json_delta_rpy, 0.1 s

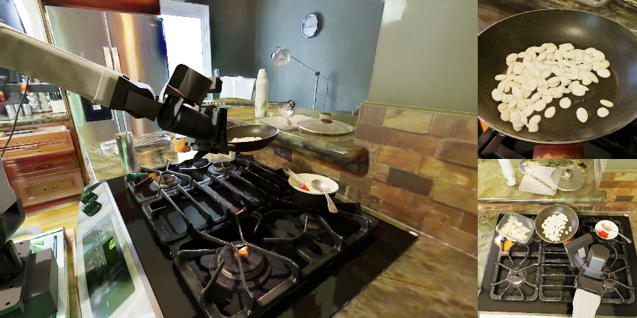R 461 -50 183, 82 40 -40, 47 -88 8, 27. Camera 173 -548 381, 53 77 -36, 82 -57 -1

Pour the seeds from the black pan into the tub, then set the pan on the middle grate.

{"arm": {"position": {"x": 2.8, "y": 7.9, "z": 3.9}, "rotation": {"roll": -2.3, "pitch": -1.2, "yaw": -2.8}, "grip": 0.00}}
